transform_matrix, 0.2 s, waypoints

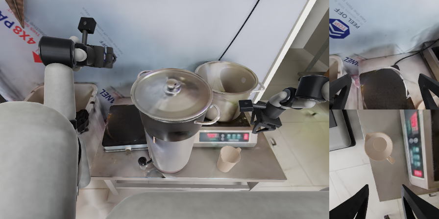R 460 -295 320, 5 18 -98, 98 -20 1, 42. L 624 283 528, 85 -17 -50, -20 -98 0, 87. Base. Camera 65 59 821, 70 0 -71, 0 -100 0
right matrix: 0.198 0.979 0.046 0.460 0.962 -0.203 0.182 -0.295 0.187 0.009 -0.982 0.320; gripper: 0.042
left matrix: 0.490 -0.199 0.849 0.624 -0.101 -0.980 -0.171 0.283 0.866 -0.002 -0.500 0.528; gripper: 0.087
base: 0.000 0.000 0.000

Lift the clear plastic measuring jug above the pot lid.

right matrix: 0.201 0.979 0.027 0.458 0.963 -0.203 0.175 -0.293 0.176 -0.009 -0.984 0.302; gripper: 0.043
left matrix: 0.490 -0.198 0.849 0.624 -0.101 -0.980 -0.171 0.283 0.866 -0.002 -0.501 0.528; gripper: 0.088
